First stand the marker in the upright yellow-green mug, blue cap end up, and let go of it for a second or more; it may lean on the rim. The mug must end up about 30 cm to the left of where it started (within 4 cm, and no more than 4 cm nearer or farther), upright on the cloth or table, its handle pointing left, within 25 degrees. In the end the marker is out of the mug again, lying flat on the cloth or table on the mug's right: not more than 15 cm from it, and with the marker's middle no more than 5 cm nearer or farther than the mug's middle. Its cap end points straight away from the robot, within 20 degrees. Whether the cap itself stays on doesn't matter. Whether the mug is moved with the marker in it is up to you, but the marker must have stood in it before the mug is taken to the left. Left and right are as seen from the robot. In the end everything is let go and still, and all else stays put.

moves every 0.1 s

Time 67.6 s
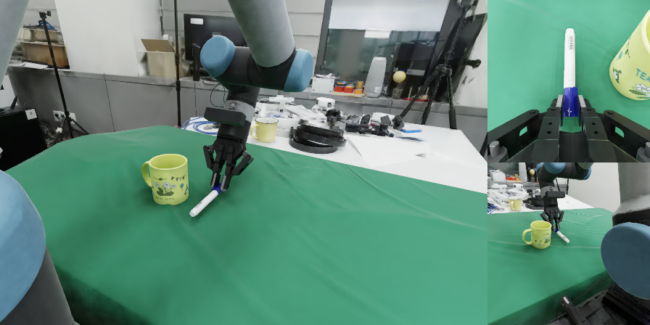C525 R489582387479585452409500541016

R499501499
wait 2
R499503499
R500506499
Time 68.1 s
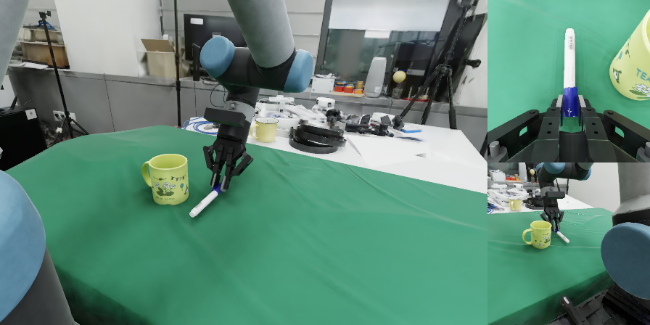C525 R489582387479585452409500541016

R500508499
R499507499
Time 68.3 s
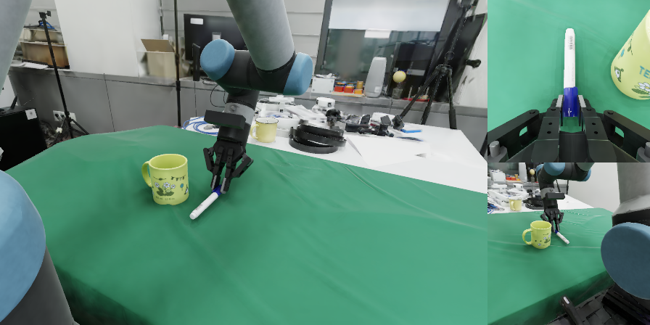C525 R489584387479585452409500541016

R499506499
R499505499
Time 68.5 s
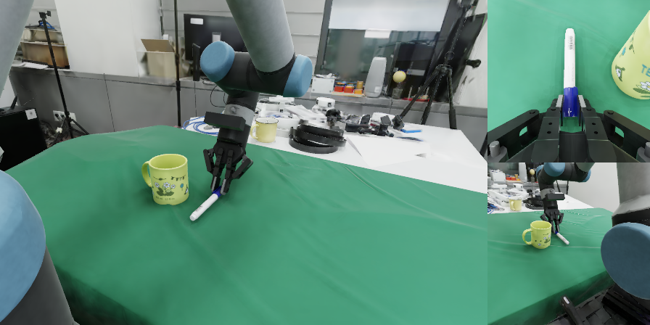C525 R489585387479585452409500541016

R499504499499500501529
R499503499499500501529
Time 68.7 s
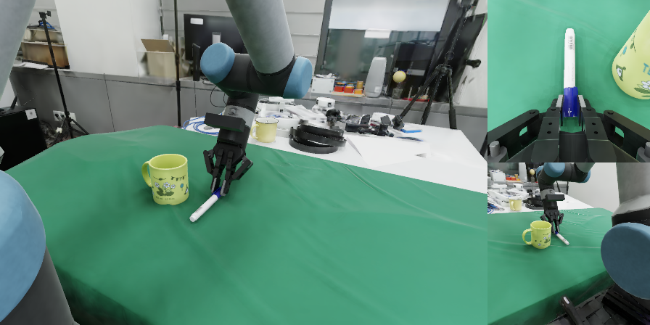C525 R488585387478585451409500541021

R499502499500500500529
R500501499500500500519
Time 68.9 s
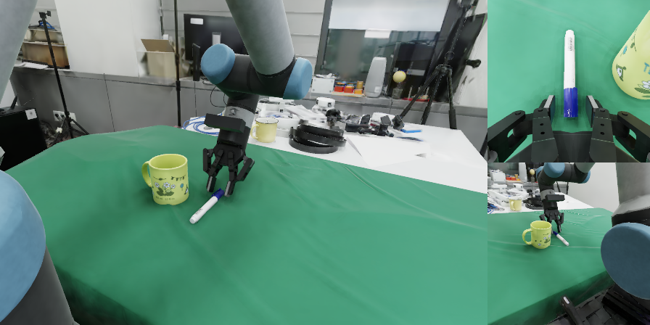C525 R488586387478585451409500541041

R500494499500500500507
R500488500
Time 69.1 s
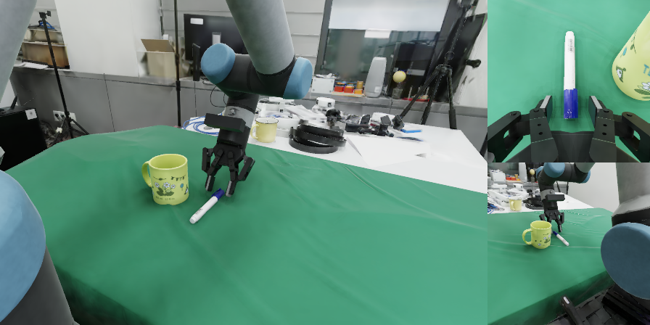C525 R488585387478584451409500541045

R500483501
R501489501
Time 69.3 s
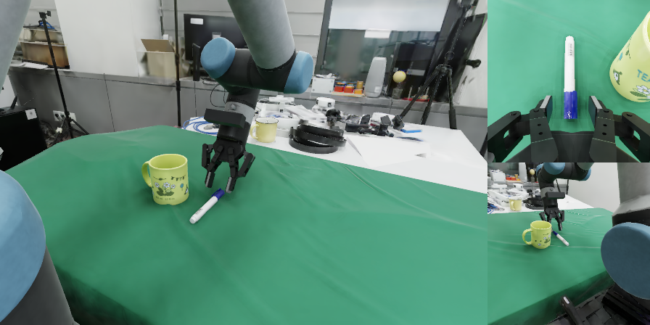C525 R488583387478584451409500541045

R501494501
hold
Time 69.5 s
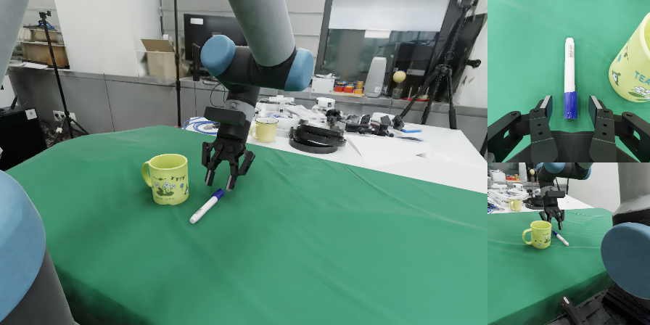C525 R488581387478584451409500541045

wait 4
R502484504
R505451509
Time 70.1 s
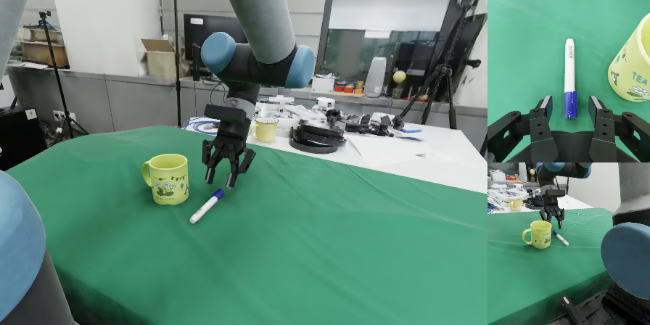C525 R489578388478584451409500541045

R506420512
R503424509
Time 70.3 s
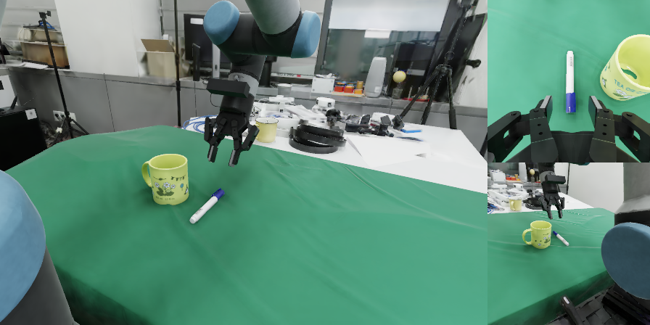C525 R490567389478584451409500541045

R500458504
R499489501
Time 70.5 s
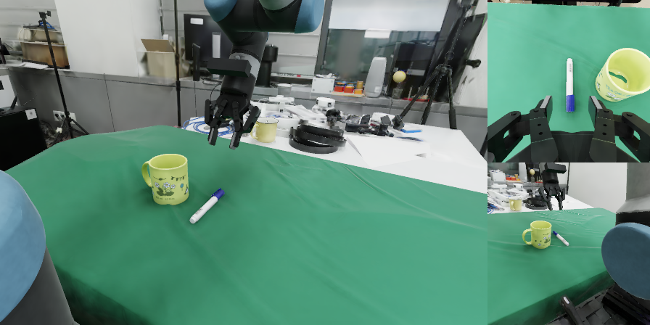C525 R490556390478585451409500541045

hold
hold
